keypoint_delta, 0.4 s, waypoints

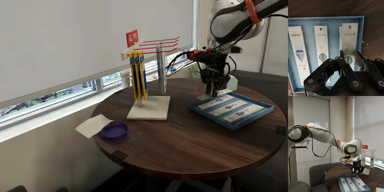R 252 327 730, -7 100 0, -47 -3 88, 32. Camera 386, -4 39 92, 100 9 0

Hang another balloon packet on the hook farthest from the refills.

R548427547376469522417468468
